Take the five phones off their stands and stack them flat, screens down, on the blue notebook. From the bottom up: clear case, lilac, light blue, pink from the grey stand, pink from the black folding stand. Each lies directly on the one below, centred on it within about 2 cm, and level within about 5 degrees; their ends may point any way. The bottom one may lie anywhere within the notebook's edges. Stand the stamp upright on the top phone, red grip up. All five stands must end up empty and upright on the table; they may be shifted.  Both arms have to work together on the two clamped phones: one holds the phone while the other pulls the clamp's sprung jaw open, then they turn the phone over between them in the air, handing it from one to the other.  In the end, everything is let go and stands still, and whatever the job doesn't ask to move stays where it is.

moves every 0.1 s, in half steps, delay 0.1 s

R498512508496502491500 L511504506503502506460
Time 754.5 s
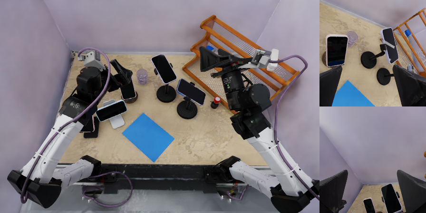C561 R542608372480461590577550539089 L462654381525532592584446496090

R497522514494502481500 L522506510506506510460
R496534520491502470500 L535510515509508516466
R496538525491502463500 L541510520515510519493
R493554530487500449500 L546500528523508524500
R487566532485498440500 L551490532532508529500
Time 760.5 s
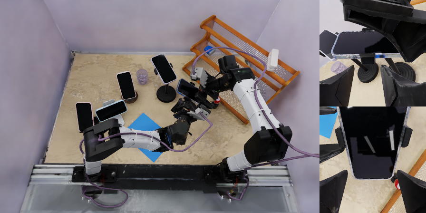C561 R546688373442578522532497595089 L531683367533500595583548472046

R494512506496498498500 L505496512499498497500
R495510504 L505496507
R498508504 L505498503
R498506504 L504502500
R498504504 L503502499
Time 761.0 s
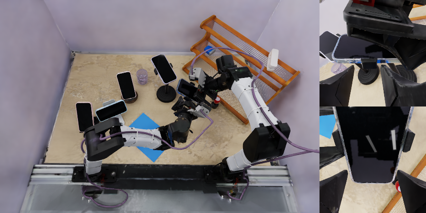C561 R545690374442579520531498595089 L531682369531499595584547473046

R498504504 L503502499
R499504502 L503502499
R499504502 L503504499
L503504499
L503504499
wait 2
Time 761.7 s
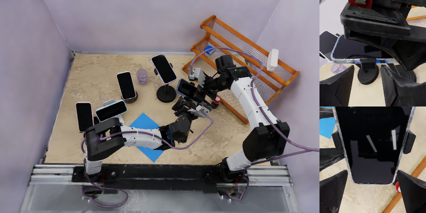C561 R545690374442579520531499595089 L532683369531500595584548473046

hold
hold
R502500501501500498473 L500500500500500500466
R502500501501500498473 L500500500500500500466
R502502501501500498480 L500500500500500500475
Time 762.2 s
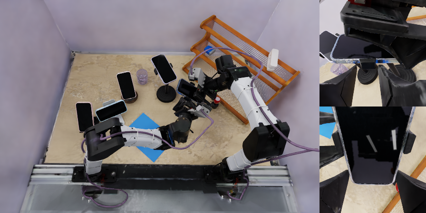C561 R545690374442579520531499595079 L532683369531500595584547473031

R500500500500500500487 L500500500502500501486
R502500501500500500487 L500500500502500501486
R502500501500500500487 L500500500502500501486
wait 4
L497500494
L493500487500498500490
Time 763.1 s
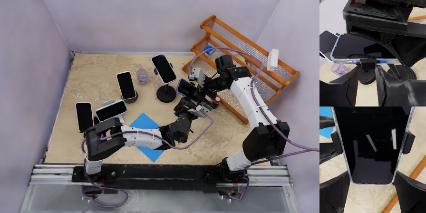C561 R545690374442579520530498595076 L532683369531500595584547473026

L492500482
L490500476
L490500476
L489500474
R500498500496498500490 L490500476
R501498498490496501490 L492500477
R502494496479490505490 L491500479
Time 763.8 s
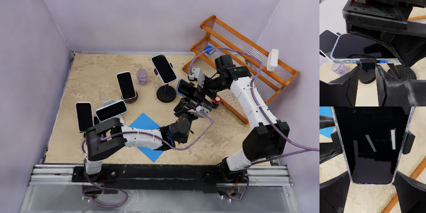C561 R545690374442580518529499596076 L531683368530499595584547474026

R503492495469486511490 L491500479
R506488494463482514490 L493500480
R508488493459482516490 L494500481
R507492495473488512490 L499500490
R506496497485494510490 L503500499
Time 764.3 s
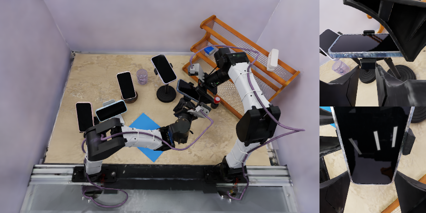C561 R545688373438579496518520596076 L531683368529499596585547475026

R506498497494500506490 L507500508
R505498498 L510500519
R504498500 L512500529
R504498502 L513500534
R503496499 L513500530
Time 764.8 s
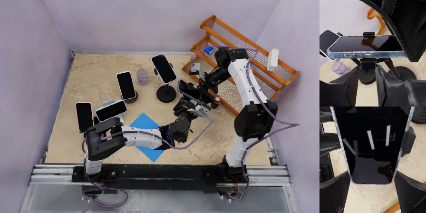C561 R545688372437577490515524596076 L531683370530499596585547474026

R500494496 L512500520
R498488495506504501490 L509500512
R498482495511506501490 L509500509
R497478494514508499490 L509500509
R497472494517510498490 L506500510
